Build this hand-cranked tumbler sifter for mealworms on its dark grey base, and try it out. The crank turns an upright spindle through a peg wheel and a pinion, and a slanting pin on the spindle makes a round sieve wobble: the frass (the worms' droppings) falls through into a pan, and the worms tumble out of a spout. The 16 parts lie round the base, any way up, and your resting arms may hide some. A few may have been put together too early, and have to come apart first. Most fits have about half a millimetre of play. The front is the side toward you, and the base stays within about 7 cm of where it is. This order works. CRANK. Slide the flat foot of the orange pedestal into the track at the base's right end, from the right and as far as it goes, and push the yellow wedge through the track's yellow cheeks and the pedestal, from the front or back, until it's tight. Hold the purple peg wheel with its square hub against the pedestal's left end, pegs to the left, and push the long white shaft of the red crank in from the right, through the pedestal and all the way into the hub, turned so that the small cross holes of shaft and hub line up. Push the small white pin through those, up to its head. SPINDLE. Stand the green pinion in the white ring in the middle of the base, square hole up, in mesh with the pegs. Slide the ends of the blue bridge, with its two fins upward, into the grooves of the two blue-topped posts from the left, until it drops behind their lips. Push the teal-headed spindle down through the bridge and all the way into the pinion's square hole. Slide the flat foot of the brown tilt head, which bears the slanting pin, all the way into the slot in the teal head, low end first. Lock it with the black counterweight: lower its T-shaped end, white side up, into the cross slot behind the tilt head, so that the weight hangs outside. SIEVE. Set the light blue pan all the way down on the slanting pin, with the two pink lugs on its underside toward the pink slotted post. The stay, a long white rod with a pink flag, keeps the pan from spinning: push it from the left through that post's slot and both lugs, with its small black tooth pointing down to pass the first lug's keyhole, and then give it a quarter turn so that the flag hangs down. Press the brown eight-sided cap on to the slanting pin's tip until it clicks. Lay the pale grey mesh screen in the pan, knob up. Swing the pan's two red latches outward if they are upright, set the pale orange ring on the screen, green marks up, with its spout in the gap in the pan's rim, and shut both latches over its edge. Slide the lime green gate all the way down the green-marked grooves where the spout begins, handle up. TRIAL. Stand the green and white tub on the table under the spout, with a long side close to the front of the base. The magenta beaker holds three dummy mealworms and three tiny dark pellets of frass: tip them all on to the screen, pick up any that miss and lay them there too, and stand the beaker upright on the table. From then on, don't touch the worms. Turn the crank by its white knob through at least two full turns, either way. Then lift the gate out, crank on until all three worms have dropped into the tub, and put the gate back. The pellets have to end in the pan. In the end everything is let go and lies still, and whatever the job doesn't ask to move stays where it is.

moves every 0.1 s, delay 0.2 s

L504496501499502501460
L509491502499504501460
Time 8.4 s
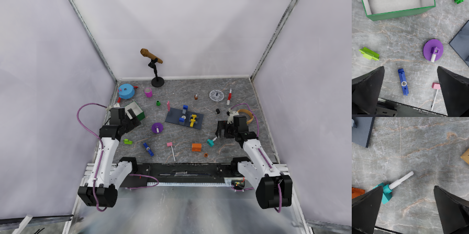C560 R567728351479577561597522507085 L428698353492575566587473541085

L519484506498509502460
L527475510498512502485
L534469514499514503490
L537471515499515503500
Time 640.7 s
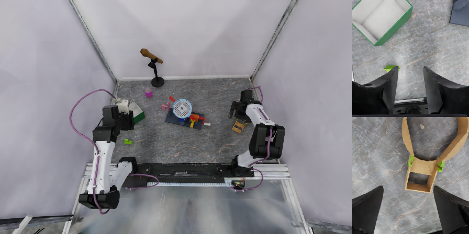C560 R596726371519592535590497457084 L429687351510569572599499487039

R517505501503512500500
R513503501503510500500
R512502502502509499500
R512503502502509499500
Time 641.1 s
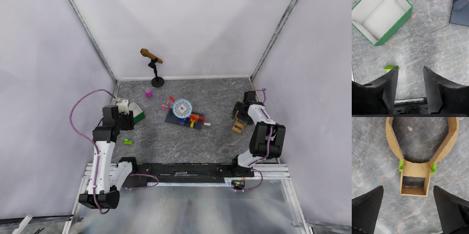C560 R600728370521592533586499448084 L429687351510569572599499487039

R512503502502509499500
R511502500501507499500
R508501499501504499500
R505501500
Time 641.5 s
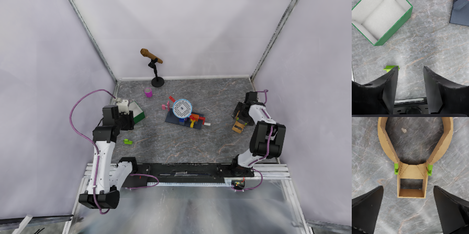C560 R602730369522592532583500444084 L429687351510569572599499487039

R504500500
R505499502
R505498503
R505498503
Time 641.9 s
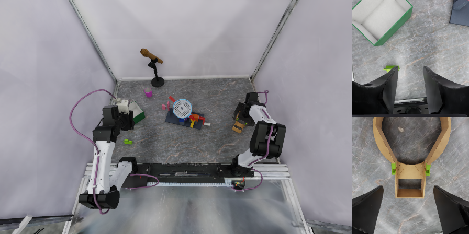C560 R603730368522592531582500443084 L429687351510569572599499487039

R505498503
R504499502
R504499502
R503499501
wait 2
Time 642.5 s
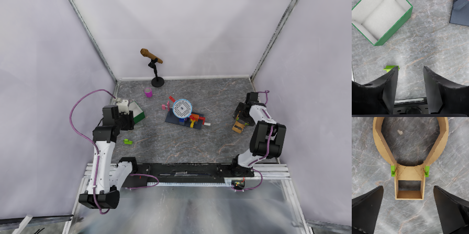C560 R603730369523592532582500443084 L429687351510569572599499487039

hold
hold
hold
R501505502
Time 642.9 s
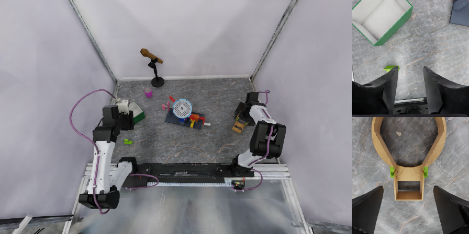C560 R604730369524592532581499442084 L429687351510569572599499487039

R503510503
R505515505
R505519506
R504518507500498500500
R503514507500497500500
R501509506501497500500
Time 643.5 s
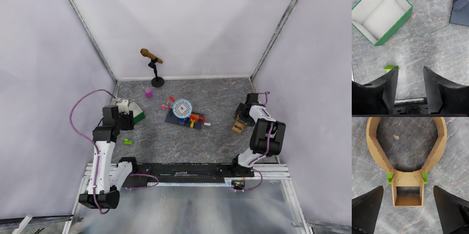C560 R605734370524592531580499440084 L429687351510569572599499487039

R501507505501497500500
R500508505500496500500
R500510504500496501500
R500510504499496501500
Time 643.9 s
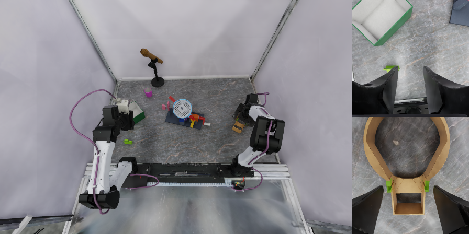C560 R606737371525591532580500440084 L429687351510569572599499487039

R501507502500498500500
R501504502500499500500
R500502501
hold
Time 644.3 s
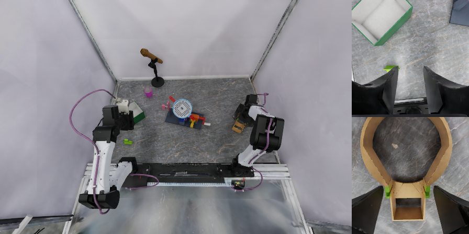C560 R607739372525592532580499440084 L429687351510569572599499487039

hold
hold
hold
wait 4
R499500500500499500460
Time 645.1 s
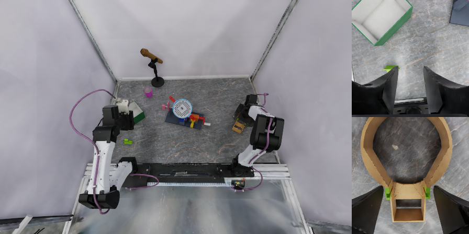C560 R607739372525591532580499440084 L429687351510569572599499487039

R499500500500499500460
R499500500500500500460
R499500500500500500460
R499500500500500500460
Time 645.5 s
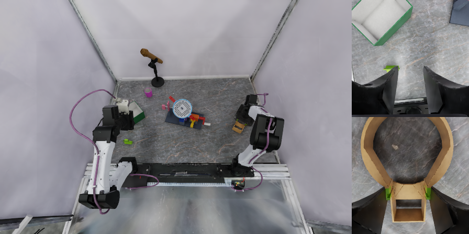C560 R607739372525591532580499441066 L429687351510569572599499487039

R499500500500500500460
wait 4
R499491504501500500490
R498482507502499499490
R494476508
R491470508
R479464509503498498490
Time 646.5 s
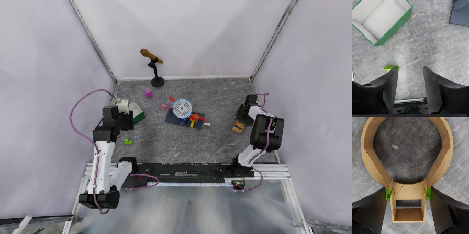C560 R607739372525592532581499441066 L429687351510569572599499487039

R471460512504497497490
R463459512505496496490
R460460512505496496490
R463465510504497496490
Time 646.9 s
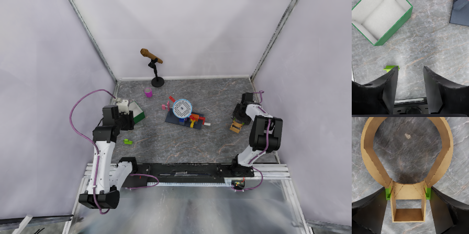C560 R600735372523592531584497446066 L429687351510569572599499487039

R464465506504497496490
R464464505505498496490
R462462504505498496490
R474466505506500497490
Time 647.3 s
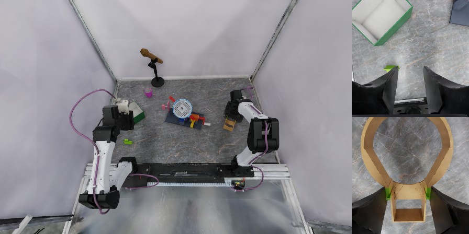C560 R586730374522592532589495454066 L429687351510569572599499487039

R475464503506500497490
R474463499506500497490
R468459498507499496490
R473462501507499497490
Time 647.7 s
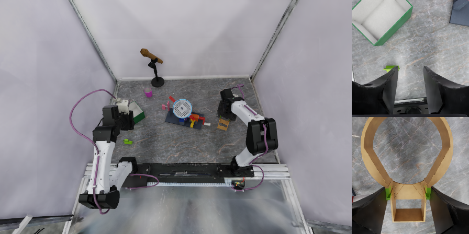C560 R576726374523592533591493459066 L429687351510569572599499487039

R469456496508499497490
R465450490508499496490
R458440483509497495490
R452433479511496495490
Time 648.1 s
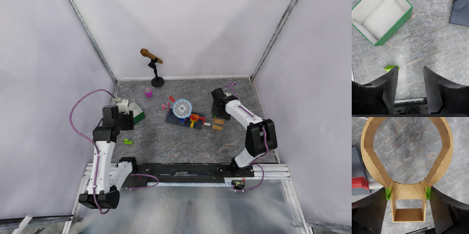C560 R565720372523590536593491465066 L429687351510569572599499487039

R458433476511498495490
R466437473510500493490
R469438473511501493490
R471439473512502493490
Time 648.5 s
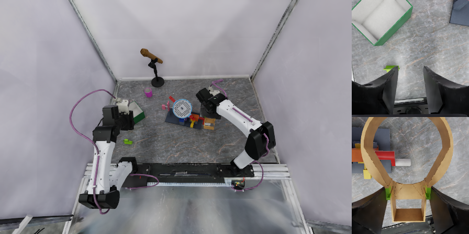C560 R547705367521587545596490475066 L429687351510569572599499487039

R469445479514503494490
R467451484516504495490
R468463493516506497490
R469471500517508498490
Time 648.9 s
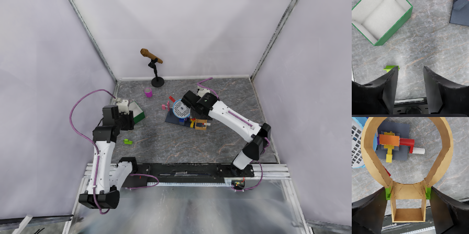C560 R531689360519581555597491480066 L429687351510569572599499487039

R475477505516508499490
R474485509515508499490
R472490512515508500490
R472493513515507501490
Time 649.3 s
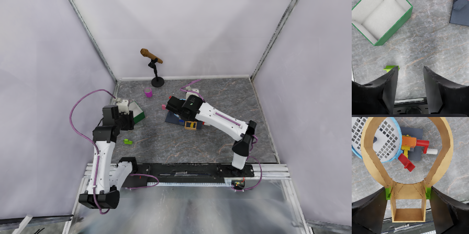C560 R518684358521575563597492478066 L429687351510569572599499487039

R472500515514507501490
R473505517514507501490
R475503519514507502490
R482507520513506501490
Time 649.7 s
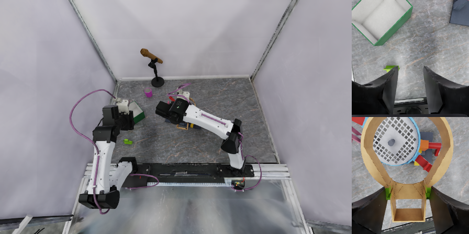C560 R507688360524570568596493473066 L429687351510569572599499487039

R490507519511506501490
R496505517510505501490
R501504515509505499490
R504506514507503497490
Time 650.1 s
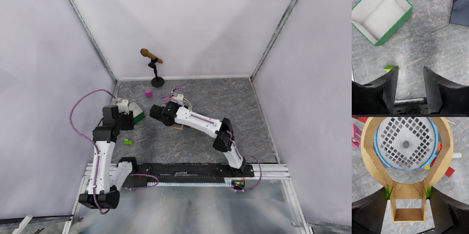C560 R501695364526566570595495469066 L429687351510569572599499487039

R505506513506502497490
R506505512506502497490
R507500512506502497490
R507495511506501498490
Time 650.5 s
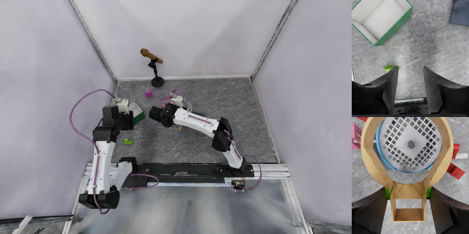C560 R499700365527565571595496468066 L429687351510569572599499487039

R508493511507501498490
R509495509505501497490
R508493508504501497490
R507492507504501498490
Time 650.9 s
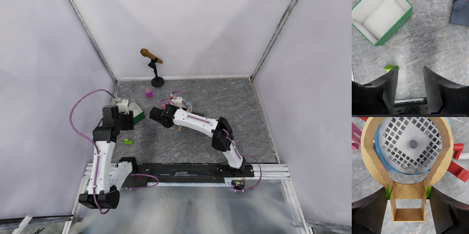C560 R499703366527565571595496468066 L429687351510569572599499487039

R507491506504501497490
R507491506504501497490
R508491506504501497490
R508491506504501497490
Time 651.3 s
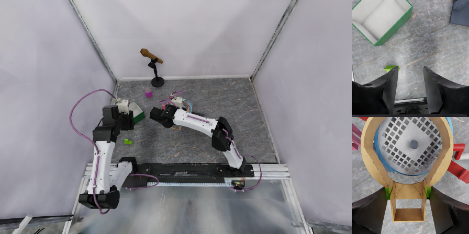C560 R499704367527565571595496468066 L429687351510569572599499487039

R508491506504501497490
R508491505504501497490
R508491505503501497490
R507492504503501497490
R505493502
R503494501
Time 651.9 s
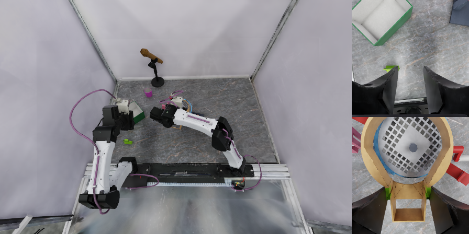C560 R500703368528563572594496467066 L429687351510569572599499487039

R501495500
R499496500
R498497500
R497497500
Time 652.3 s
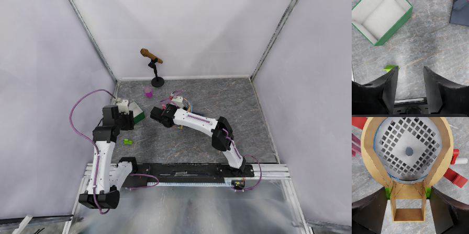C560 R501702368530562573594494467066 L429687351510569572599499487039

R497497500
R497497500
R498499500
hold
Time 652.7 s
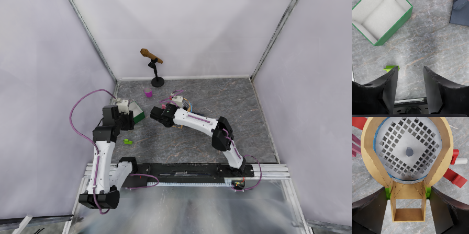C560 R501702368530562573594494467066 L429687351510569572599499487039

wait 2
R501503499500499500490
R502505499
R504508499500497500490
R505511498500497499490
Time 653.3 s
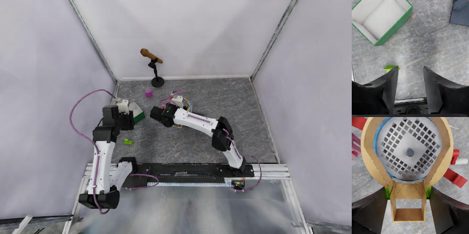C560 R501701369529562573594495467066 L429687351510569572599499487039

R505507499500497500490
R502500500501498502490
R501498500501499502490
hold
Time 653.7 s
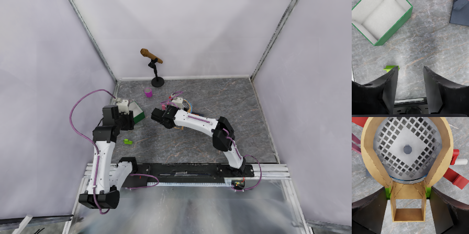C560 R502704368529561573595492469066 L429687351510569572599499487039

hold
R502499500
R502499500
R502499500
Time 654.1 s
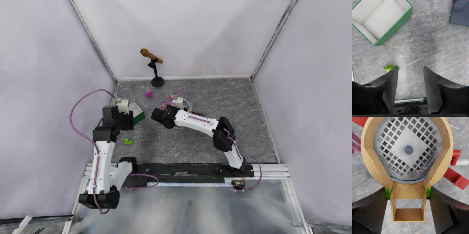C560 R502704368528561574595493469066 L429687351510569572599499487039

hold
hold
hold
hold
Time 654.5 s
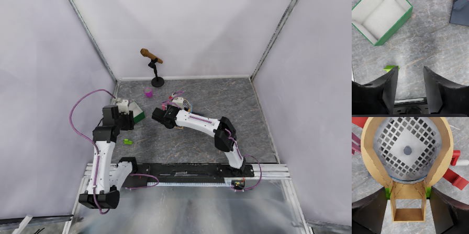C560 R502704368527561574595494469066 L429687351510569572599499487039

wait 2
R500502500
R500503501
R500504501
R500504501
R499503501
R499502501
R499501501
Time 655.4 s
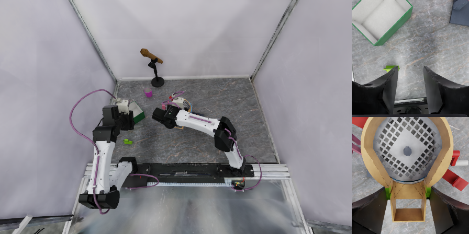C560 R502704368528561574595494469066 L429687351510569572599499487039

R499501501
hold
R499503501
R500504500
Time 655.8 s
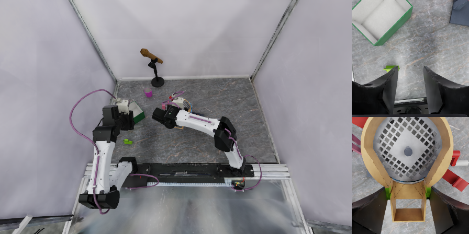C560 R502704369528561574595494469066 L429687351510569572599499487039

R500507501
R501509502
R501508502
R500500500
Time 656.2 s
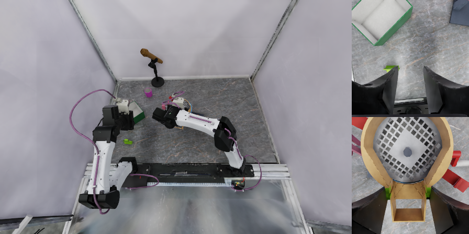C560 R502705369528561574595494469066 L429687351510569572599499487039

R500500500500500500490
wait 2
R499498499
R498495498500499500490
R497492497
R497490496500498500490
R496487495
R495485494501497500490
R497488496
R498492498
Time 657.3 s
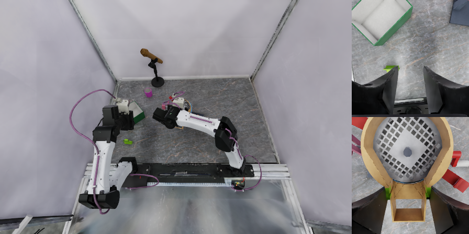C560 R502705369527561575595495470066 L429687351510569572599499487039

R500495499500499500490
R501498500
R502501500
hold
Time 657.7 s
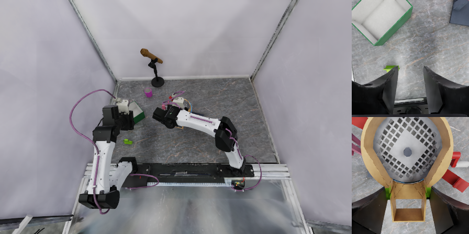C560 R502704369527561575595494470066 L429687351510569572599499487039

hold
hold
hold
hold
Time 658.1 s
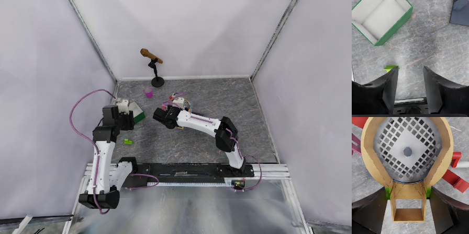C560 R503705369526561575595495471066 L429687351510569572599499487039

R501500499
R501501499
hold
hold
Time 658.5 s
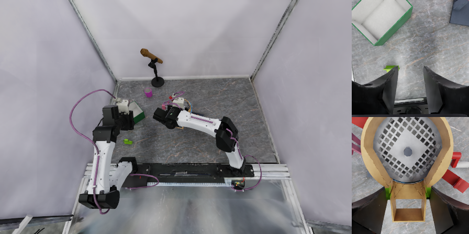C560 R503705369526561575596495471066 L429687351510569572599499487039

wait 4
R501502500
R501503501
R501505502
R501508503
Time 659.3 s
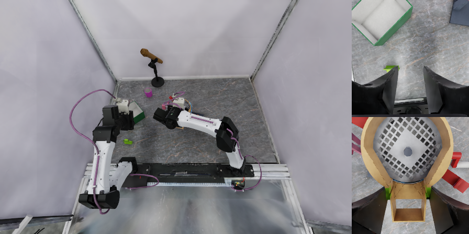C560 R503705369526561575596495471066 L429687351510569572599499487039

R501507503
R501507503
R501507503
R501507503
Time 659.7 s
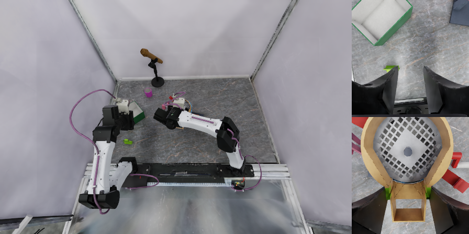C560 R503705369525560576596496472066 L429687351510569572599499487039

R501507503
R501507503
R501507502
R500500500500500500490
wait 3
R499499499
R497497498500499501490
R497497498
R498497498
R499499499
R500500500500500500490
R500500500500500500518
R500500500500500500518
R500500500500500500517
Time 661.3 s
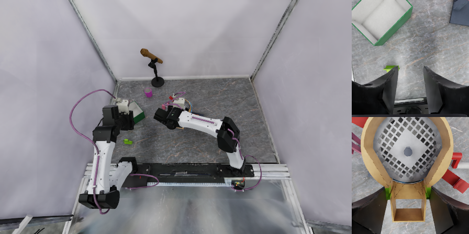C560 R503705369525560576596496472066 L429687351510569572599499487040

hold
R496499498
R496499497
R496499498
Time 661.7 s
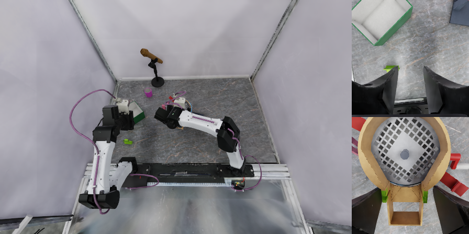C560 R504705370525560576596495472083 L429687351510569572599499487040

R497499498
R498499499
R498499499
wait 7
R495494496
R492489492501500502500
R491482486500500505500
R493479482499501506500
R500479480496502507500
R505476481494503509500
R515479485492504513460
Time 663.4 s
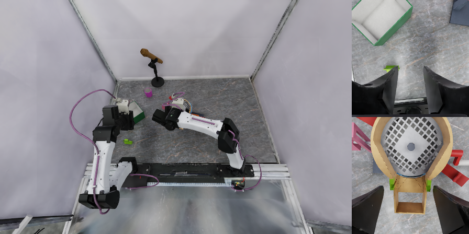C560 R500702366522561576596498473083 L429687351510569572599499487040

R523481489490506517460
R528482492489505521460
R530488495487504522483
R526493496487502525487
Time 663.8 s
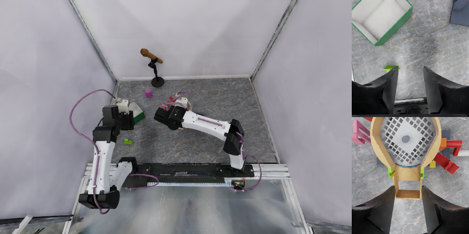C560 R503696361516567572595507471042 L429687351510569572599499487040

R519497495488500527500
R514500494490498528500
R511499495492497529500
R508500496495495530500
